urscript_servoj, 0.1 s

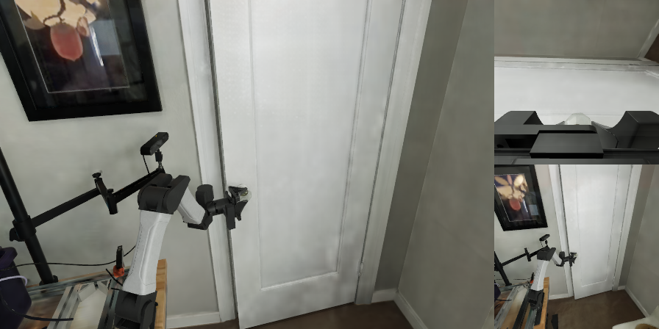R joints 58 128 66 60 49 90, 385 431 121, 99 16 -2, -1 -3 -100, 52. Camera 194 -497 667, 20 90 -40, 97 -24 -5
servoj([1.0135, 2.2296, 1.1536, 1.0470, 0.8546, 1.5651])
rq_move(77)

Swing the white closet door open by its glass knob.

servoj([0.9322, 2.1339, 0.9657, 1.1470, 0.7237, 1.5653])
rq_move(217)
